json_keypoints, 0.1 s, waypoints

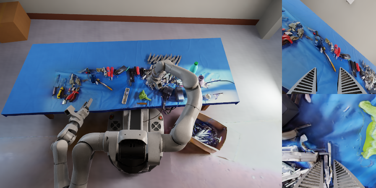R 611 -126 23, 23 11 -97, -45 89 0, 21. L 357 351 168, 89 -11 -45, 22 -74 63, 50. Camera -177 -26 1279, 48 -1 -88, 2 -100 2
{"right": {"points": [582.6, -140.1, 138.8, 620.0, -144.9, 23.0, 601.2, -107.9, 22.8]}, "left": {"points": [250.9, 364.8, 221.8, 365.2, 325.0, 190.2, 349.6, 377.3, 146.0]}}

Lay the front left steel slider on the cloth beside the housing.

{"right": {"points": [582.6, -141.5, 138.3, 614.6, -136.9, 22.3, 605.6, -119.1, 22.3]}, "left": {"points": [251.3, 364.4, 221.6, 365.5, 323.3, 190.5, 349.6, 377.2, 144.9]}}
